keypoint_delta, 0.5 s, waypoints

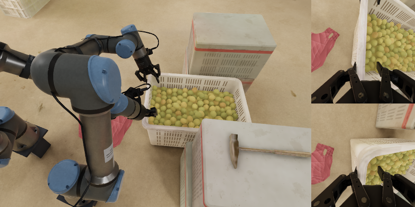R -12 790 696, 37 88 -30, 92 -39 0, 57. L -31 785 473, 36 87 34, 92 -38 0, 57. Camera 1073, 0 82 57, 100 0 0

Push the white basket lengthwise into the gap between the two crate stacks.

R491502503504497500495501500 L493502500496502500504498500
